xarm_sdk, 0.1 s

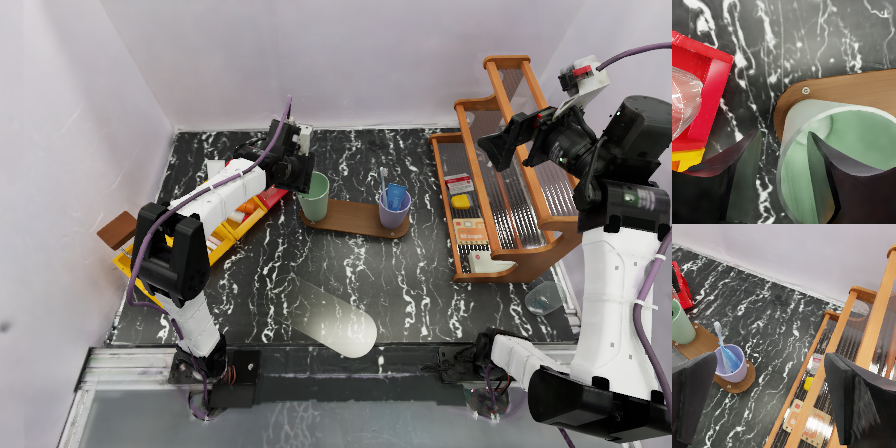R 325 -279 408, 89 42 -18, 43 -90 0, 89. L 427 115 128, 58 -23 -78, -28 -96 7, 33. Camera -123 11 849, 51 2 -86, 0 -100 -2
right.set_servo_cartesian([324.5, -279.5, 407.9, -179.5, -79.7, 24.9])
right.set_gripper_position(843)
left.set_servo_cartesian([426.7, 115.3, 128.1, 175.2, -38.4, -13.6])
left.set_gripper_position(314)

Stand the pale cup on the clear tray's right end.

right.set_gripper_position(850)
left.set_servo_cartesian([421.3, 118.0, 143.3, 175.3, -38.4, -13.4])
left.set_gripper_position(325)
